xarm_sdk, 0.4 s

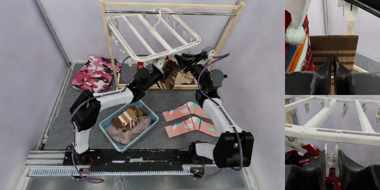R 371 -189 416, 71 58 39, 63 -78 0, 18. L 379 -168 319, 59 -78 20, -79 -61 0, 2. Camera -193 1 891, 57 -2 -82, -1 -100 2
right.set_servo_cartesian([371.0, -189.3, 415.9, 0.3, -66.9, -141.3])
right.set_gripper_position(182)
left.set_servo_cartesian([378.6, -168.1, 319.1, -1.0, -78.2, 128.4])
left.set_gripper_position(24)

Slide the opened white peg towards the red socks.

right.set_servo_cartesian([373.3, -190.4, 412.8, -2.2, -67.3, -140.0])
right.set_gripper_position(0)
left.set_servo_cartesian([378.7, -168.2, 319.5, -0.3, -78.1, 127.6])
left.set_gripper_position(4)
